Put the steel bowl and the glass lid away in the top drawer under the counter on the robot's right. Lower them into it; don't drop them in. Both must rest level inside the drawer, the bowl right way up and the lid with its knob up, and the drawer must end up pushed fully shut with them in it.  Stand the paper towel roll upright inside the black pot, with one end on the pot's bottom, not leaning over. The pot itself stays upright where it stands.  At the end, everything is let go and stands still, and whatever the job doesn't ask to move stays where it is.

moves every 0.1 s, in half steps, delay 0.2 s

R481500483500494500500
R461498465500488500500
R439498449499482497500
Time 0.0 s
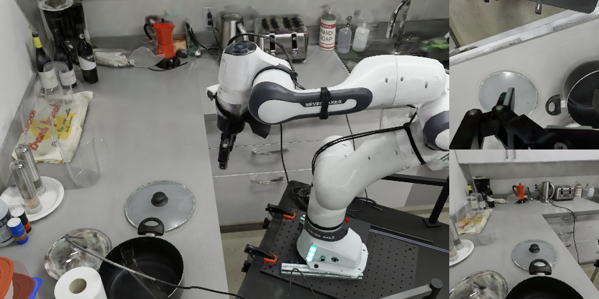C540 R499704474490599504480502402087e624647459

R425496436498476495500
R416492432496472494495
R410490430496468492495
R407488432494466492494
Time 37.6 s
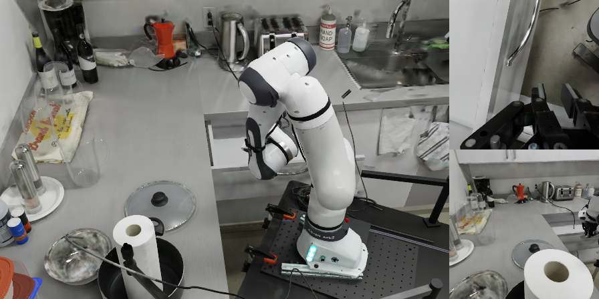C540 R542802565516595528533522408025e532646498

R415500525478452509500
R415496525480452508500
R417486520481450506500
R417480513482450504500
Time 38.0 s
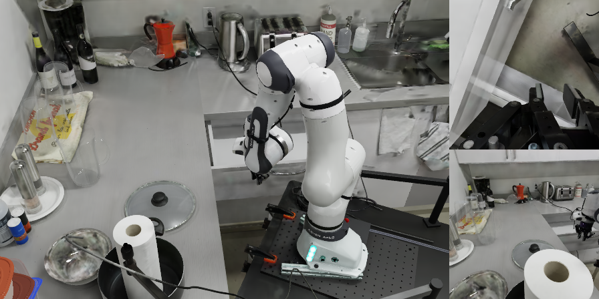C540 R529805560505599514553510416030e544643506

R417468507484448503500
R418460503487448502500
R418452497490448503506
R418448493494448504506
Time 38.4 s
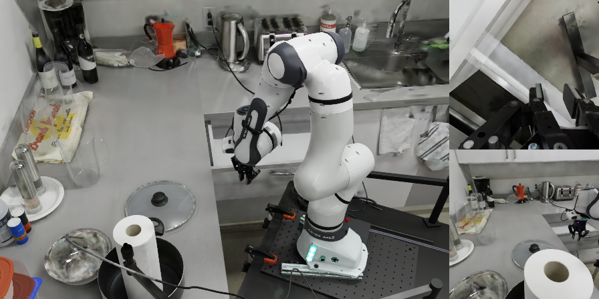C540 R516802556502600503575501434030e552641509

R419446489496450505505
R422444486499450504500
R424442482499450504500
R422442481500450506500
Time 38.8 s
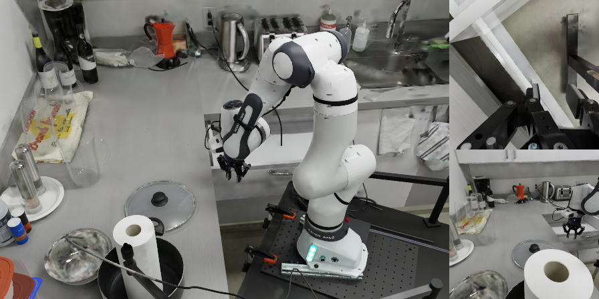C540 R505796551502600500590498457036e553639505

R421442477498452506500
R418444474498452506500
R415444470498454506505
R412446467497454508505
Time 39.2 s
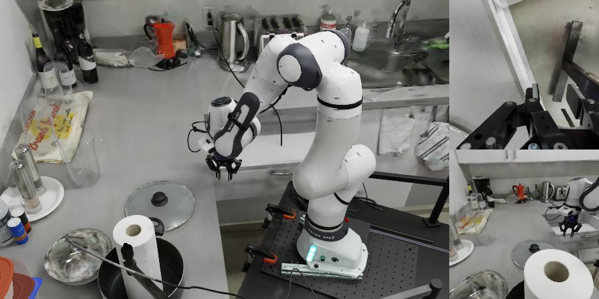C540 R496788545503600501598497481037e554636498

R411446465495456507505
R411448465495458507500
R409450464495460507500
R408452461495460507500
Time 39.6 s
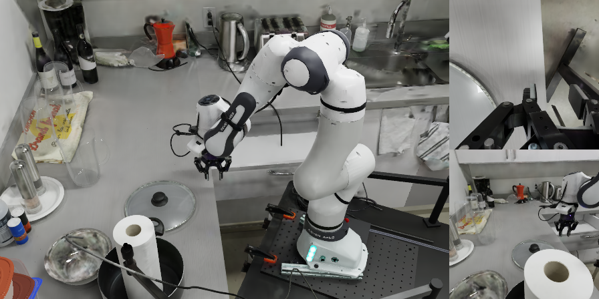C540 R488782539503600502600497502042e555634493

R405454456494462506500
R403454456494464506500
R402456453493466508500
R402458453493468508500
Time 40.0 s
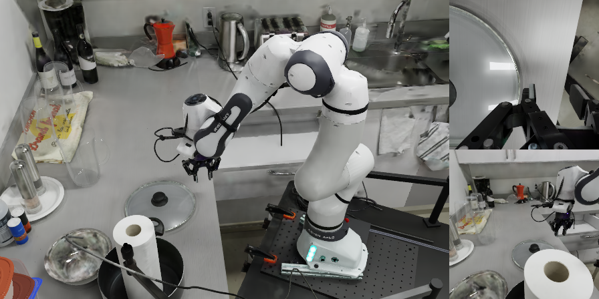C540 R477775530503600503597496525044e554633488

R403460451491470507500
R401460449492472506500
R400462448489474507500
R396464447489474507500
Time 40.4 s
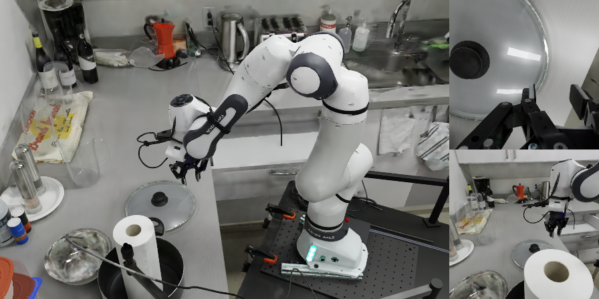C540 R468771523503600504592496539044e553633486

R394468446488476509500
R393474443486478510500
R391478443483478511500
R391480441483480513500
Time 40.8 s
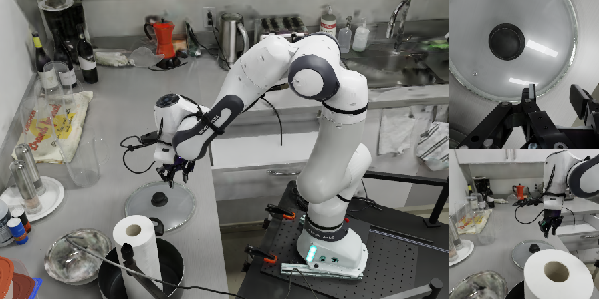C540 R459765514502600505586496551044e552633484

R390480440481482512500
R388480438478482514500
R389480436478484514500
R387482435478486516500
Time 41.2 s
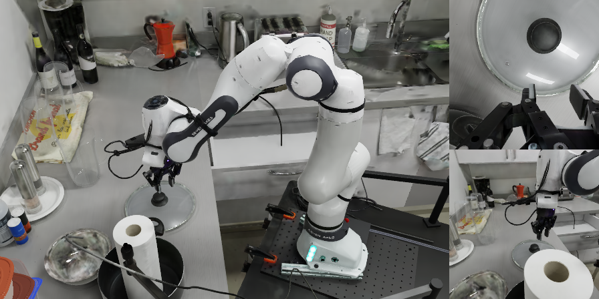C540 R447761504498600503580500560044e549634484

R388484433476486515500
R386486433476488515500
R386488433476488515500
R384492432476488515500
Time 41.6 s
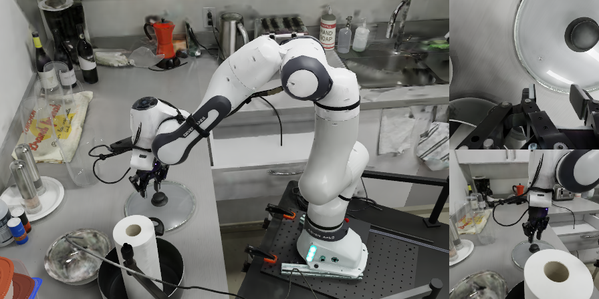C540 R437758494493600498575506566044e545636486

R384496432476490515500e434544551
R382500431476492515500e430548550
R401502455479494512500
R404506465483496513500
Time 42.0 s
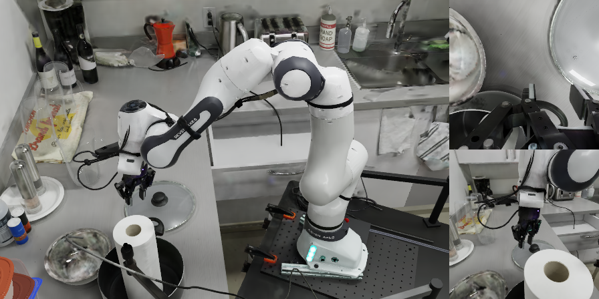C540 R427757484490599492570513570044e540639488

R408510472485498512500
R411512469485498512500
R420510474488500511500
R424514480488502511500
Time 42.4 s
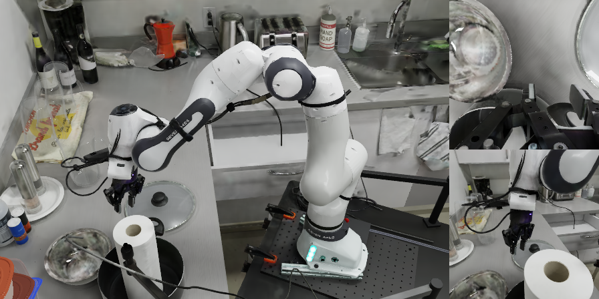C540 R420757477488598487568517572044e535642490

R430516488490502511500
R432518493490504511500
R436518495490504511500
R437518497490504509500
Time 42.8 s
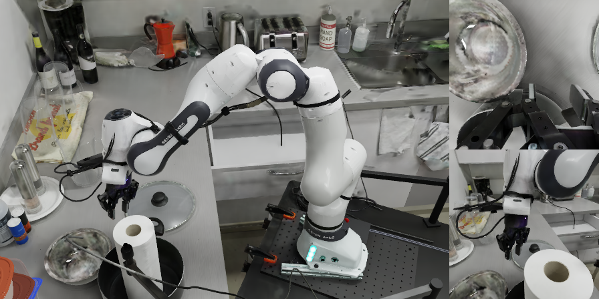C540 R416759473488598485566519573044e531644492

R439518498490504509500
R439516498490504509500
R441514499490504509500
R444510502492506510500
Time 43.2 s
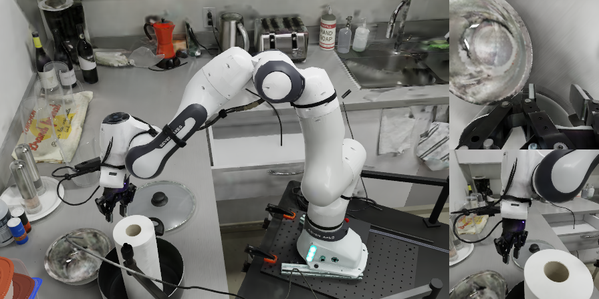C540 R414761471487598484565520573044e529646493

R445508506492506510500
R449504508492506510500
R451502508492506510500
R451502508492506510500
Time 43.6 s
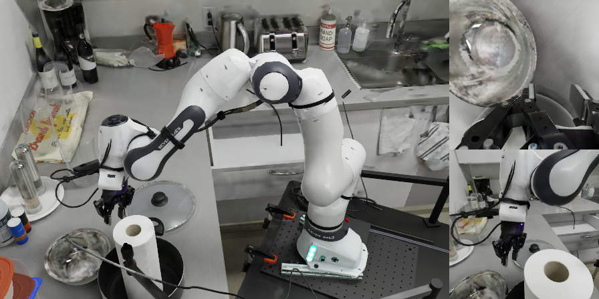C540 R413763470487598484565521573044e528647493

R451502508492506510500
R459504507493504508500
R471506503494502504500
R484504499
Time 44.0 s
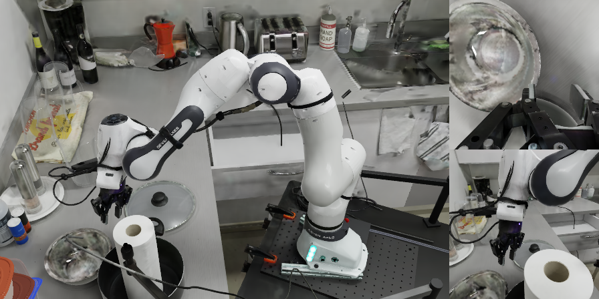C540 R410762471484597483565523572044e527648494

R493500495
R499496496
R505494498
R506494500
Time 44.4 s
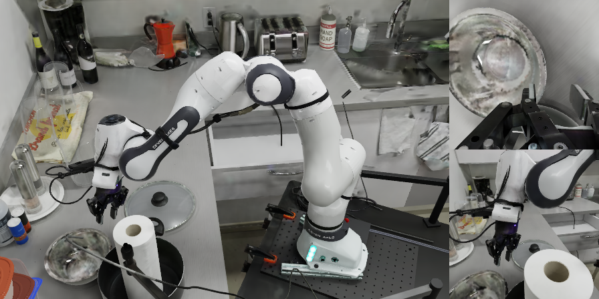C540 R406764471483597481566526570044e524651495

R508496503
R508496503
R508496503
R508496503
R508496503
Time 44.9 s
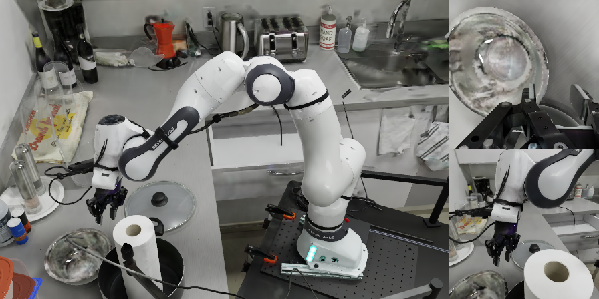C540 R406764471483597481566526571044e524651495

R508496503
R508498501
R508502501
R508502501
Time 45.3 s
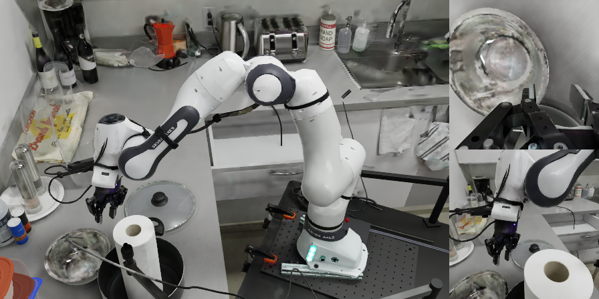C540 R406763471482596480565527571044e525650495

R506502500
R504502501
hold
hold
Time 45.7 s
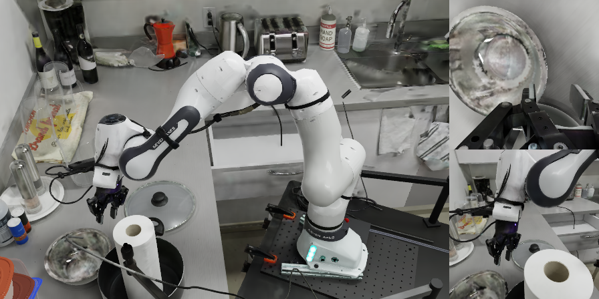C540 R407763471483597481565526571044e525650495

hold
R495518496
R491538490
R484558486
R473574480
R467580478
R462580480
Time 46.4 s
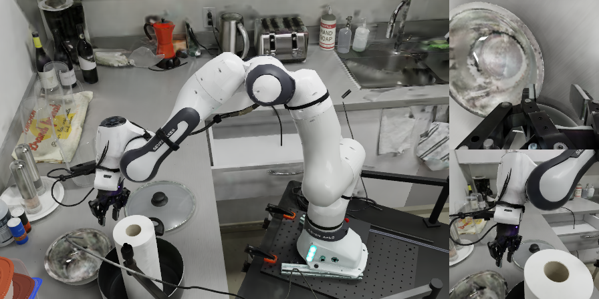C540 R408766471484597481566525571044e524651495

R461572484
R458562486
R460552488502504505500
R462544489502504505500
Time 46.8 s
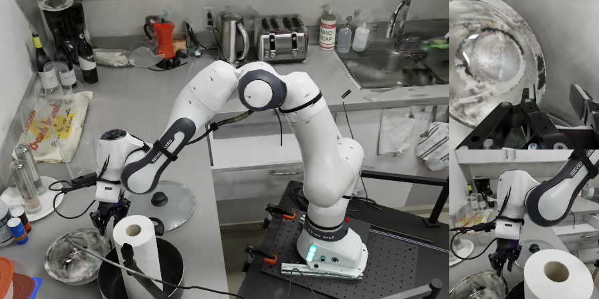C540 R408775469485597480565525572044e520655495

R465532492502504505460
R467522493501504503460
R468516495501504503460
R472514496501504503470
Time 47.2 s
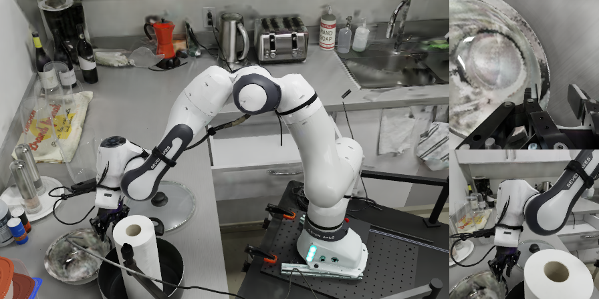C540 R406781467484597480565526572034e517658496

R475516498501504503480
R476516496501504503484
R479516495501502503484
R483516494501502503485
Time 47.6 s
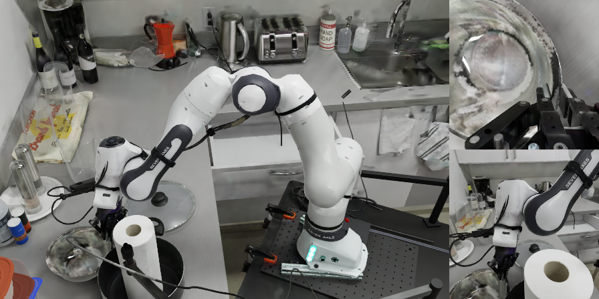C540 R405781468484597480565526571015e516659496

R489514494
R495514496
R498512495
R499512496
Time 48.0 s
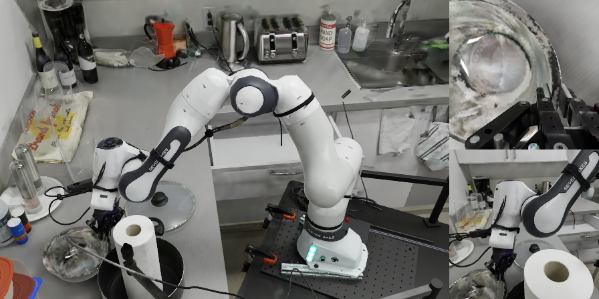C540 R403781467482597481566526571015e515660496

R501506509
R504498520
R505484540
R509470560
R511436572
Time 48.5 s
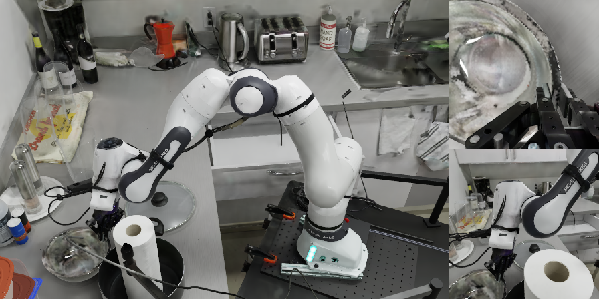C540 R402781468482597481566526571015e515660496

R515402573
R519372560
R524354547499494497490
R526382524499494497490
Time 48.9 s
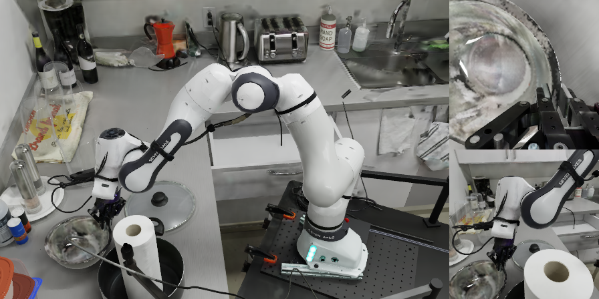C540 R402777478481597482567526569015e518659499

R526420505497494497490
R524454491497494497490
R524476487495494496490
R521482488495494496490
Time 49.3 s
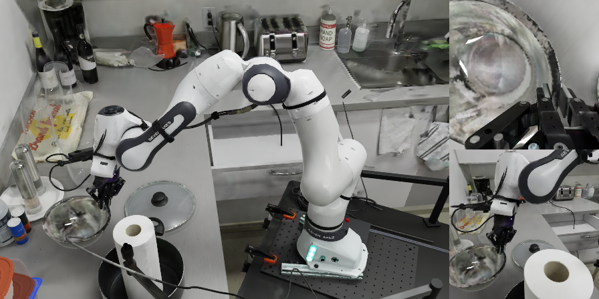C540 R402763484481597483567525570015e523653499

R520482490494494498490
R517480493496494499490
R515482499
R513486500
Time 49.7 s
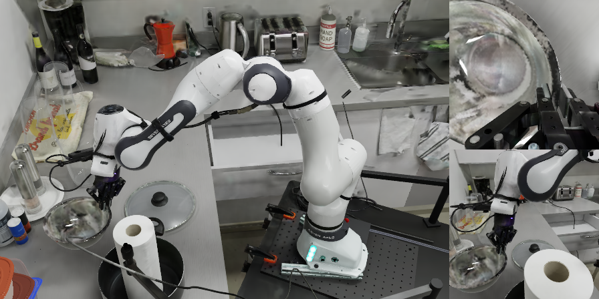C540 R403763483482597481566526570015e524653499

R510494501
R506500500
hold
hold
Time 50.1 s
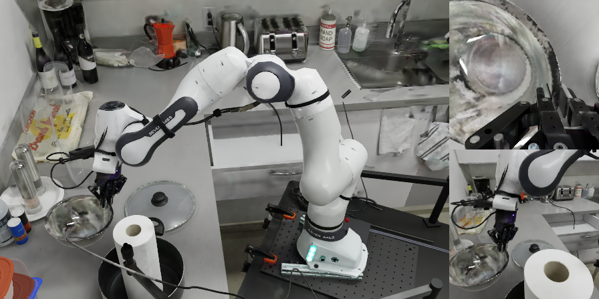C540 R405760483483597481565526571015e526651499

R496502501
R494500500
R494500500
R494500500
R494500500
R494500500
R494500500
R494500500
R494500500
R494500500
R494500500
R494500500
R496502501
R496502499
R496504499
R496504499
R507504522500508500490
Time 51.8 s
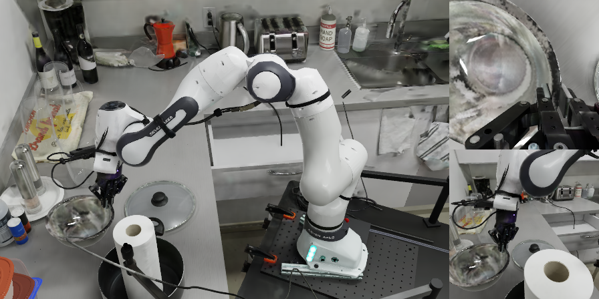C540 R405760483483597481565526571015e526651499

R518506545500516500490
R531506570500526500490
R544508585500532500490
R557506592503536499490
R565500593503540497490
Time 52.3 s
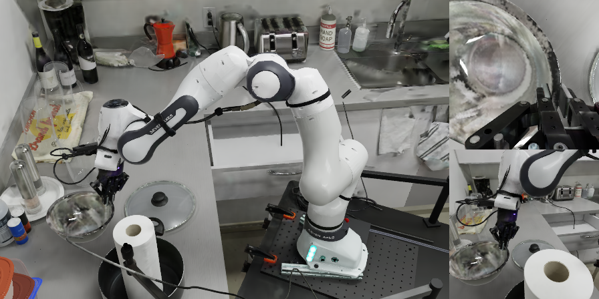C540 R405761489481596481570527567015e527651500

R565494580503538497490
R567490576503540497490
R569490577505542498490
R565492563505536498490
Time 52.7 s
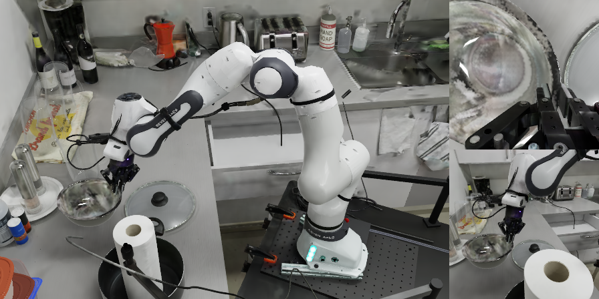C540 R410763503478596484580527553015e530649502

R568492566505540498490
R571492569503544499490
R561492555503538499490
R566490561503540499490
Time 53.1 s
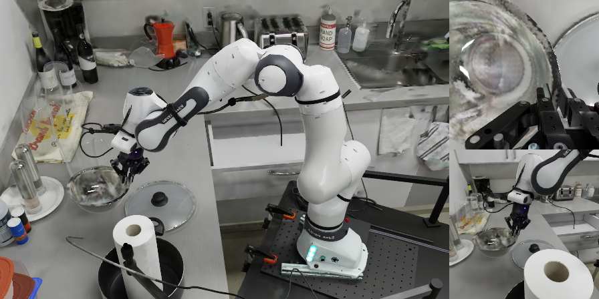C540 R415763512476596488588527540015e534646501

R568490566503544499490
R559490550503536499490
R565490557503540497490
R568490560503544497490
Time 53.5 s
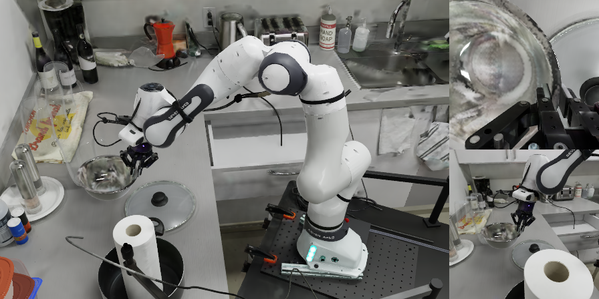C540 R421762523474596493594527521015e537644500

R576490569503550499490
R580488574503554499490
R582488573503556499490
R582486573503556499490
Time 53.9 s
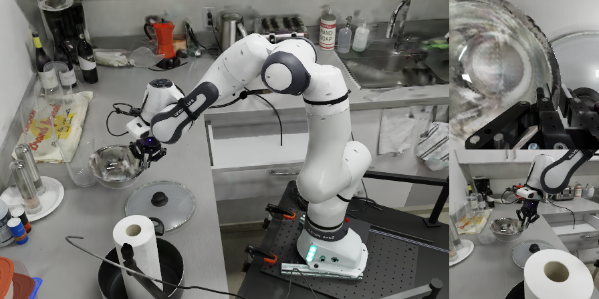C540 R428762533474596498596526501015e540642500

R584486569503556499490
R582486569503556499490
R585486566505556498490
R586486564505556498490
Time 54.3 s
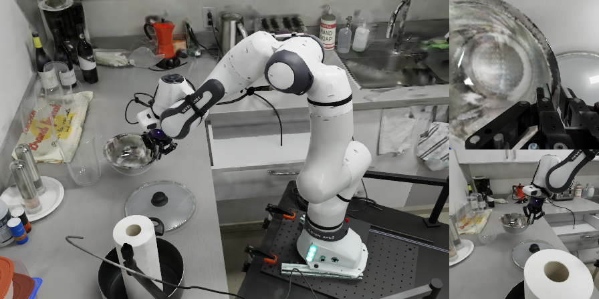C540 R436762545474597504593526475015e544640498

R586488562505554498490
R585488559505554498490
R586488557505554498490
R587488556505554498490
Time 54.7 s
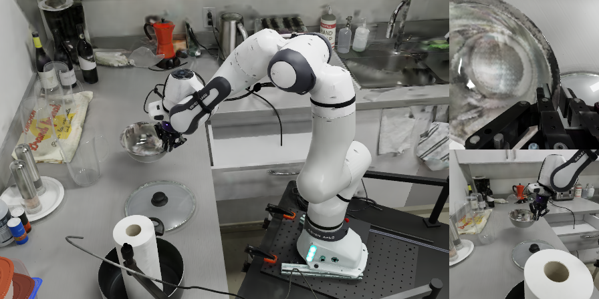C540 R444761554477597510585525453015e546639498

R587488554505554498490
R588488552505554498490
R588488550505554498490
R591488549503554497490
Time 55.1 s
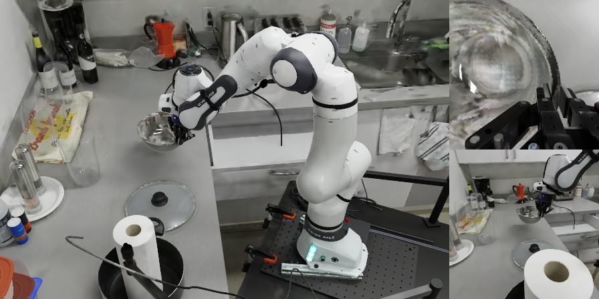C540 R454760564481597516569525432015e549638497

R592488547503554497490
R594490547503554497490
R599490545502554494490
R601490544502554494490
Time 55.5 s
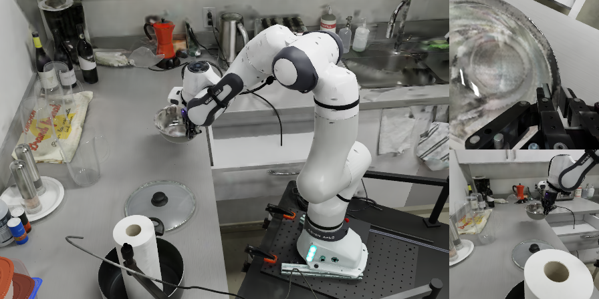C540 R465760574485597522546526415015e551637498

R604490543500554494490
R606490543500554494490
R608490544501554492490
R608490544501556492490
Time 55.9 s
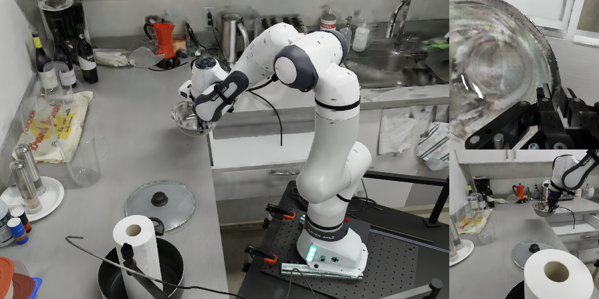C540 R475760583491597524522526406015e553636498

R608490544503556492490
R605490545502556494490
R606490548502554494490
R606490548500554494490
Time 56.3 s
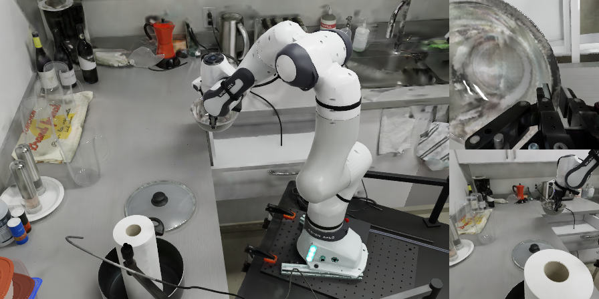C540 R488760590498597525496525403015e555636499

R607490550501554492490
R606492550501554492490
R581494535501540492490
R580498537501538492490
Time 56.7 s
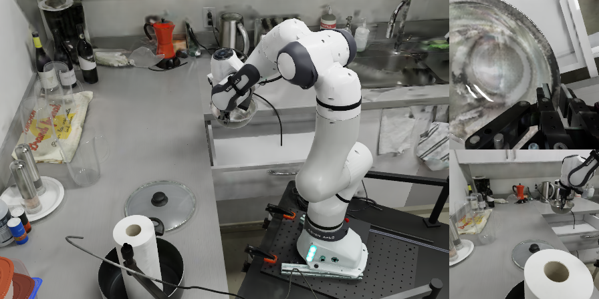C540 R501760597504597524471524408015e556636500

R584502538499542491490
R574504532499536491490
R582504539499538491490
R587506543499540491490
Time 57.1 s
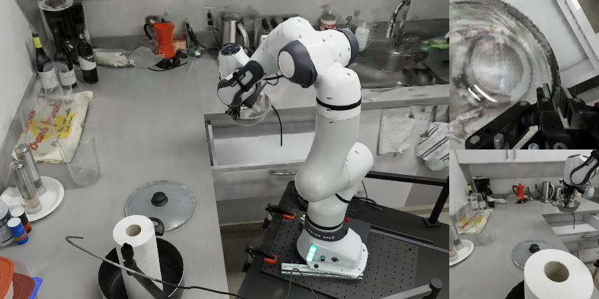C540 R509759602508597523455524414015e557636501

R579504536499536491490
R584506538498538493490
R588508539498540493490
R581506535498536493490
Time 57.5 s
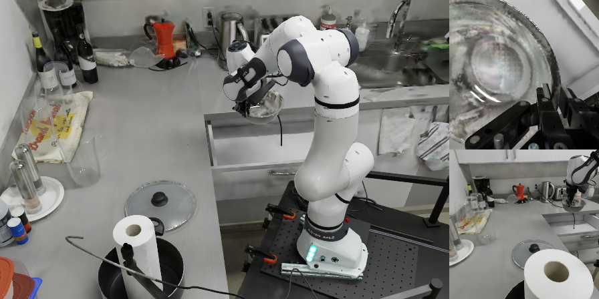C540 R520760609513597521439525424015e558638504

R587508537496538494490
R589510537496540494490
R584510533496538494490
R587514537495538496490
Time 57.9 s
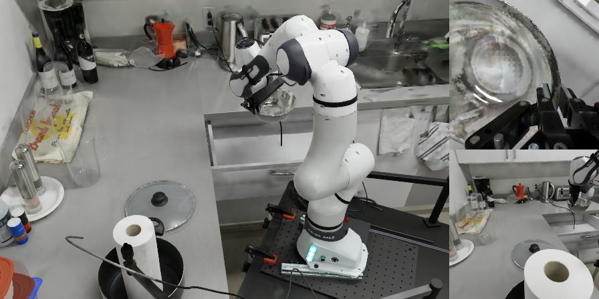C540 R529761614517597519429525434015e558639507

R589516537495540496490
R592516539495540496490
R596520540495540496490
R596522540495538496490
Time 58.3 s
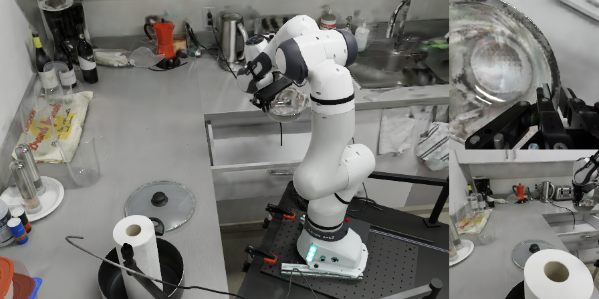C540 R542763621520597516418525449015e558641512

R597524538495538496490
R595530537495536496490
R595534537495536496490
R593538537495536496490
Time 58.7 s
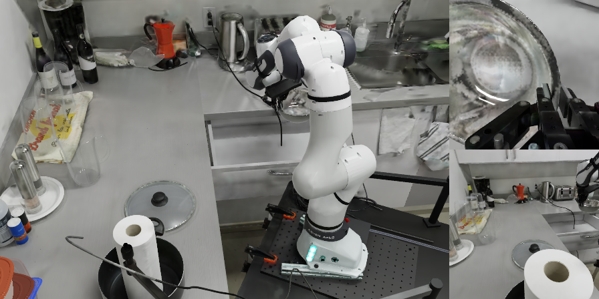C540 R554766627522597512410525463015e559645518

R586552532493534495490
R579564530493530495490
R570570524493528495490
R553582518495522496490
